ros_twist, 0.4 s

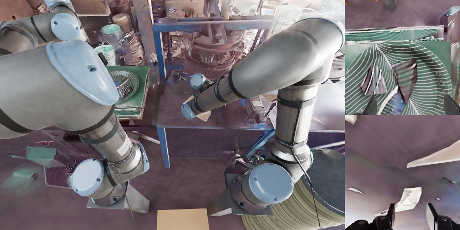R 582 -243 8, 43 -50 -76, 76 65 0, 45. L 483 418 263, 0 -1 -100, 2 100 -1, 87. Camera -130 -6 760, 58 5 -81, 4 -100 -3

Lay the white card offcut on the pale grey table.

right_twist: {linear: {x: -0.001, y: -0.003, z: -0.002}, angular: {x: 0.00, y: 0.00, z: 0.00}}
right_gripper: {position: 0.046}
left_twist: {linear: {x: 0.000, y: 0.000, z: 0.000}, angular: {x: 0.00, y: 0.00, z: 0.00}}
left_gripper: {position: 0.088}
